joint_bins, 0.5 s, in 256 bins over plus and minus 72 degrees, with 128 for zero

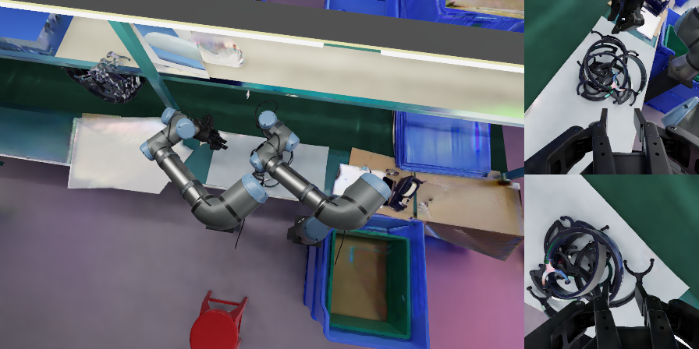R joints -37 -90 -107 -77 80 10, 417 5 225, 11 -16 -98, 67 -71 19, 35. L joints -40 -76 -110 -120 64 119, 336 262 294, 0 -69 -72, -87 -35 34, 34. Camera -108 0 1429, 27 4 -96, 16 -99 0

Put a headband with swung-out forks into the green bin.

126 124 126 131 129 127 100 128 128 128 128 128 128 98
